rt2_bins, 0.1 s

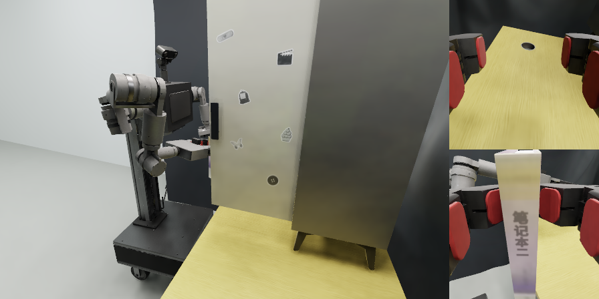R 406 -71 326, 36 92 -16, 93 -37 -4, 14. L 765 249 191, 94 -4 -34, 1 -99 12, 106. Base. Head 0 34. Camera 753 -1134 707, -26 90 -34, 96 28 0

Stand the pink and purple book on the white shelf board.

0 143 144 132 129 127 123 241 128 128 128 128 128 128 0 128 128 128 128 128
